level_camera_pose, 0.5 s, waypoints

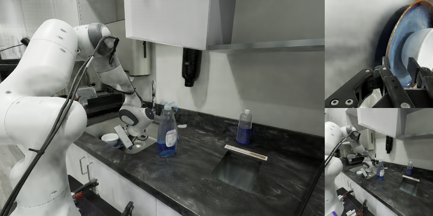R -266 496 933, -59 70 40, -57 -71 41, 34. Camera 558, 0 27 96, 100 -1 0
R433624483441570540443429541034

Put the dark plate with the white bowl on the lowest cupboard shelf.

R434631486442570540442429540034
